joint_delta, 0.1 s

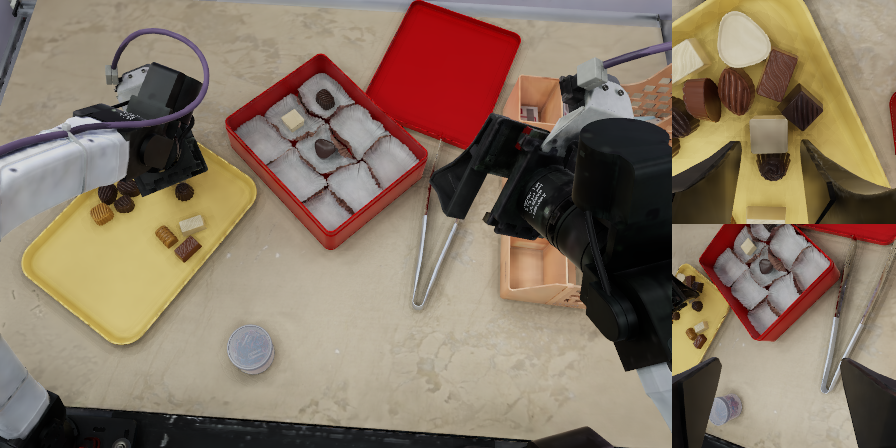R joints 18 57 60 -35 -5 28, 282 -177 263, 76 34 -56, 8 -90 -43, 87. L joints -19 106 65 -25 -22 -43, 384 220 33, 46 24 -86, 49 -87 1, 45. Camera -3 -43 808, 38 2 -92, 7 -100 1

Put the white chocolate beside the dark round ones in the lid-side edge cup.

L501512504496504500499
